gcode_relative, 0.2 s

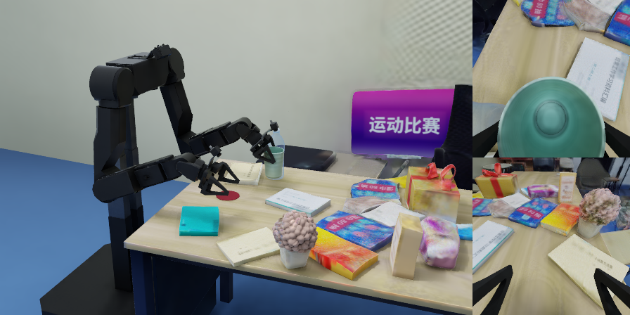R 444 -230 157, 93 0 -36, 1 -100 0, 99. L 487 141 137, 71 10 -70, 13 -99 -1, 76. Camera 977 -1674 820, -31 88 -34, 94 34 0

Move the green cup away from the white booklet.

T2 G91 G1 X28.7 Y1.3 Z11.2 A-0.1 B-0.1 C2.5 S69.6
